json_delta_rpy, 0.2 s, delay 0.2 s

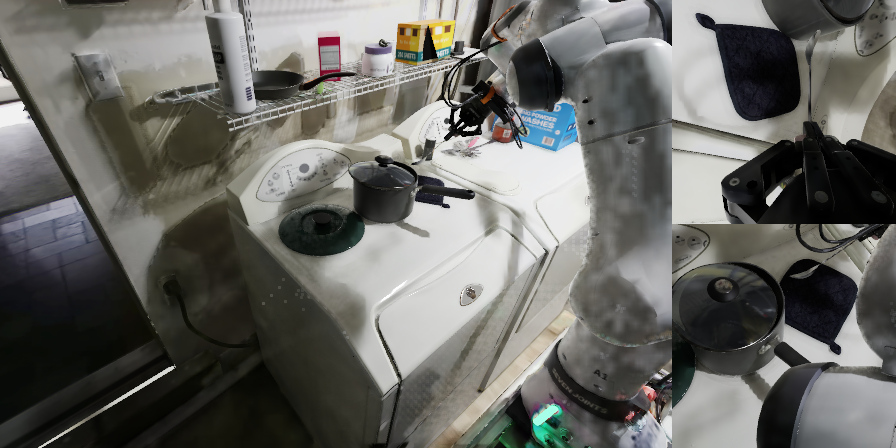R 617 -368 167, 44 42 -80, 73 36 59, 3. Camera 2 512 570, 66 -47 -59, -59 -81 -1

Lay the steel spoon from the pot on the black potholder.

{"arm": {"position": {"x": -7.8, "y": -1.6, "z": -26.7}, "rotation": {"roll": 5.2, "pitch": 3.1, "yaw": -5.7}, "grip": 0.00}}
